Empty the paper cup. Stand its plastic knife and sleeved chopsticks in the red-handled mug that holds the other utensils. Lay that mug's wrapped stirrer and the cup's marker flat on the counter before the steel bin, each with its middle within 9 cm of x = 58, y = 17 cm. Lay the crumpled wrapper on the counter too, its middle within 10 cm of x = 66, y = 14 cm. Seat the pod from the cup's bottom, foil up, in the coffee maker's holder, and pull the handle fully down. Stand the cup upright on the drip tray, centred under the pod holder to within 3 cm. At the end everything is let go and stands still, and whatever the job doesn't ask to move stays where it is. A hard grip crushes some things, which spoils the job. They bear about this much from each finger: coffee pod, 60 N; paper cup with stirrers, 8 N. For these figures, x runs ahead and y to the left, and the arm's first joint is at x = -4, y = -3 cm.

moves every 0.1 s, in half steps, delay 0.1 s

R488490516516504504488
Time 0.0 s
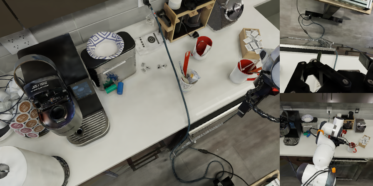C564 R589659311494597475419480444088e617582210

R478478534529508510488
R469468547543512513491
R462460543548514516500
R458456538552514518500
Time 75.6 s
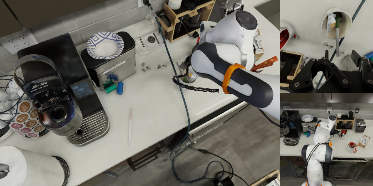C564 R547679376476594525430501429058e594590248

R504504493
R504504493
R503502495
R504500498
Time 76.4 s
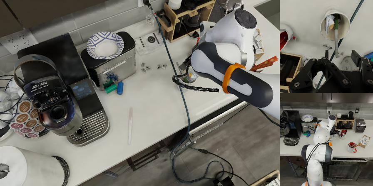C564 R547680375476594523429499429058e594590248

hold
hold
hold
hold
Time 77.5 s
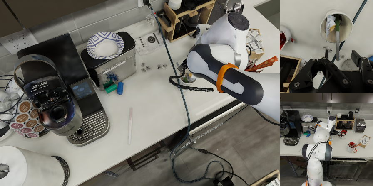C564 R546685376478595521430499429058e592592251

R476522521503502506500
R478518518503502506500
R479514516505502507500
R480514514505500507500
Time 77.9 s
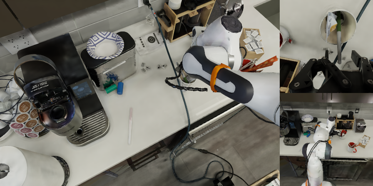C564 R544690378479595521430500429058e590594254

R479516513505500507500
R479518513505500507500
R481514512505500507500
R484508512503500506500
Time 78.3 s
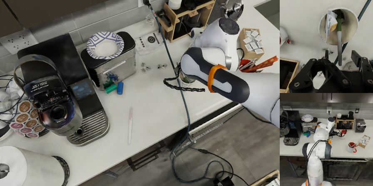C564 R543692378478595521429499429058e589595255

R487504511504500505500
R487500511506500506500
R488498509506500506500
R486498508503500506500
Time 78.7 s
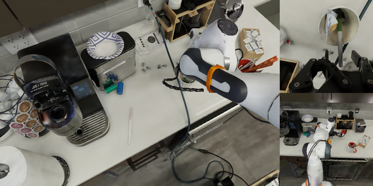C564 R543693379478595521429500429058e589596256

R488500505503498506500
R494502503
hold
hold
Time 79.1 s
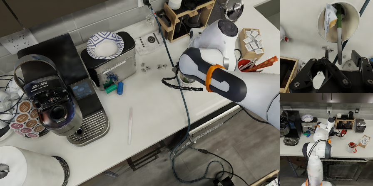C564 R541693380476594523429499429058e589596256

hold
hold
hold
hold
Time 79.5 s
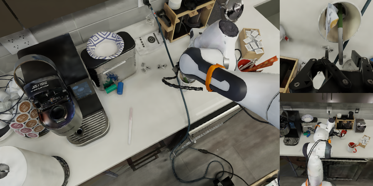C564 R541693380475594523430499429058e589596256

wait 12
R499496497500500500460
R499496497500500500460
R499498497500500500460
R499498497498500499460
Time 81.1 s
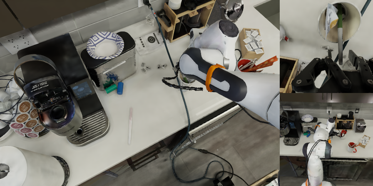C564 R541693380475594523430499429046e589596256

R501500498498500499464
R500500500498500499472
R500500500498500499481
R500500500498500499491
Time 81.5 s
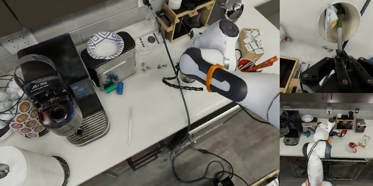C564 R541693380475594523430499429009e589596256

R500500500498500499491
R500500500498500499491
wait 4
R493486508
R489470515
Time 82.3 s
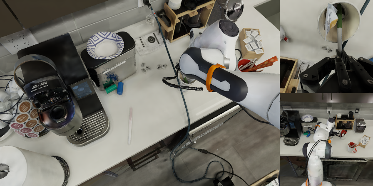C564 R541693379475594522430498429009e589596256

R475442532
R463420545
R453408558
R446406566
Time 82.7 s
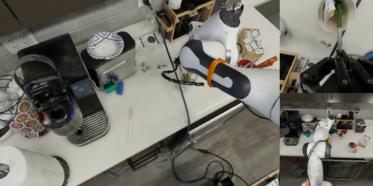C564 R539686381474594521430497428009e589596256

R460442558
R473478547503504495491
R486506536503504495491
R494518527503504495491
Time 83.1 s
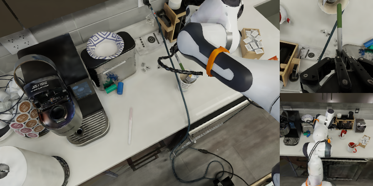C564 R533672386474594522430497428009e587598258

R495516520
R496510519
R496506516
R498504512
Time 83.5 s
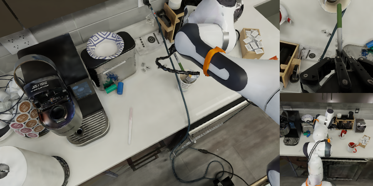C564 R532674388475594522430498429009e586599260

R499502509
R501500505
hold
hold
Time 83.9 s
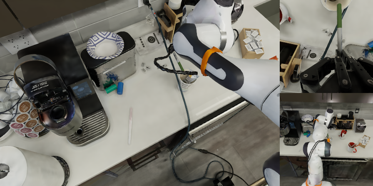C564 R532675389476594523429499429009e586600261

hold
hold
hold
hold
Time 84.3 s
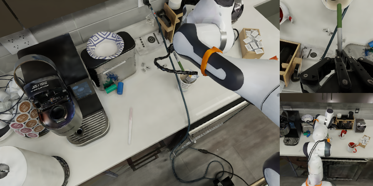C564 R532674390476594523429500430009e586600261

hold
R488506472489512499491
R475512447481524496491
R464520422475532495491
R459524407472534493491
R473518422478526494491
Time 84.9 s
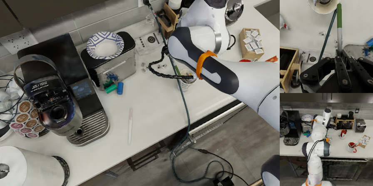C564 R527676384480596520422496438009e584600260

R481520420476528493491
R484524415473530494491
R492518426478526494491
R488520424476528493491
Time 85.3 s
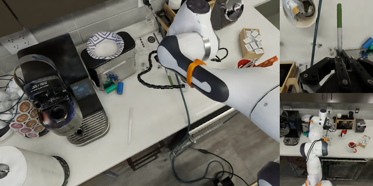C564 R522681375485598512413493451009e581600258

R486524420473532494491
R481530413469536494491
R476538408469538494491
R472544408467540493491
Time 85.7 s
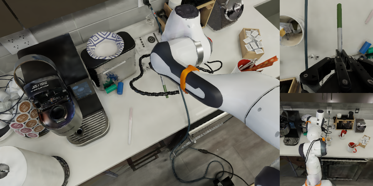C564 R518685365489599503406490467009e579600256

R468548408467540493491
R477536432475530495491
R475534435474530497491
R474536430471534497491
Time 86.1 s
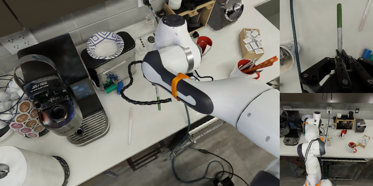C564 R514692355493600494401492485009e576601256

R468542419469536498491
R462550414469536498492
R466546423473530498491
R466548423473528498491
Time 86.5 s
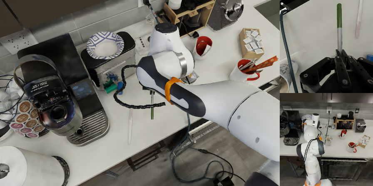C564 R510698346494599484400494503009e574603256

R464550422473528498491
R468548424475528499491
R466556423472530500491
R467558426472532500491
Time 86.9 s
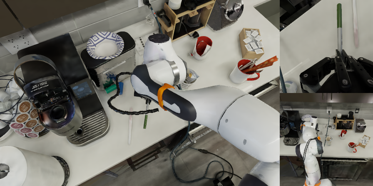C564 R505706337494597476401498517009e571604256

R471548437475528499491
R478548453481518501492
R482542467486510504491
R484538475490506506492
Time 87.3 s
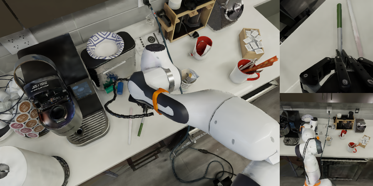C564 R503715330493595469404502528009e568607257

R484534479494504506492
R485524482494504506492
R485518482494504506492
R487516483493502508491
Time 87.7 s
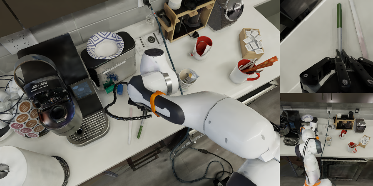C564 R502720329493594468404503529009e567609258

R486516485495502509491
R487518486496502507491
R487518486496502507491
R488516484493502508492
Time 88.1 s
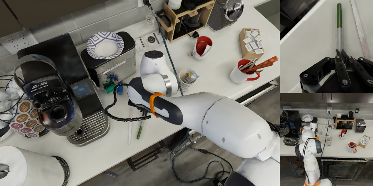C564 R502722329493594468405503530009e566609258

R488510484493502508492
R487506486493500508492
R489502487495500509492
R489500487495500509492
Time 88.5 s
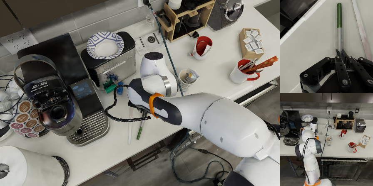C564 R502724329493594468405503530009e566610259

R489500487495500509492
R489500487495500509492
R491500488496500507492
R495498493
R499498497
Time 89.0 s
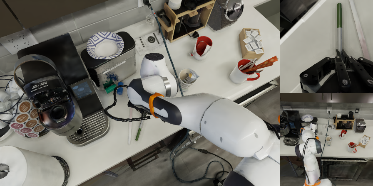C564 R501725328490594466405501531009e566610259

R501496498
R501496498
R501496498
R501496498
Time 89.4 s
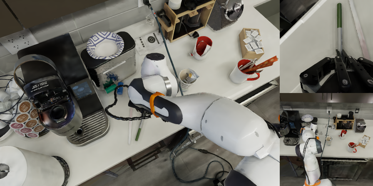C564 R501725328489593466405500531009e566610259

R501496498
R501496498
R501496498
R501496498
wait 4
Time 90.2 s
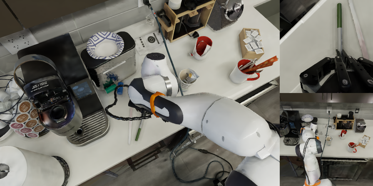C564 R501724327489593466405500531009e567609259

hold
R500500500501500498518
R500500500501500498518
R500500500501500498517
R500500500501500498508
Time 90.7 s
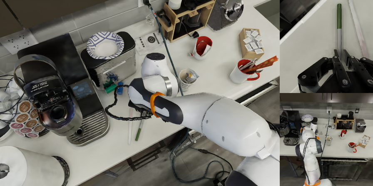C564 R501724327489593466405500531022e567609259

hold
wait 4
R503500502
R503500502
R509460512
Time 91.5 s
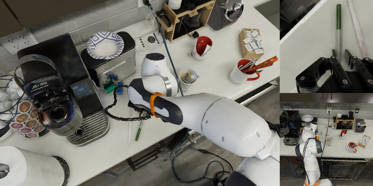C564 R500724327489593466405500530026e567609259

R513418521
R542400540502508497508
R568396555506518494508
R584418559507522492515
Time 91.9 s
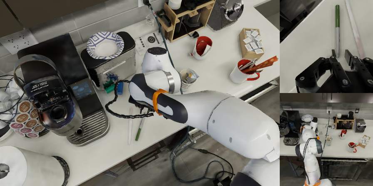C564 R502718330489594468405500532028e568607258

R588440555508522491509
R585460544505522491507
R581468540505522491509
R578470540505522491509
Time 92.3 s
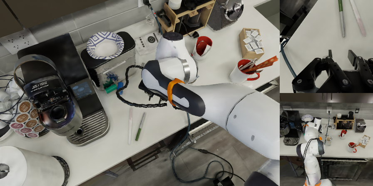C564 R515706341490597476410501544043e574602256

R579468543508522491509
R580466546509522492511
R579464547509522492509
R578464549508522493507
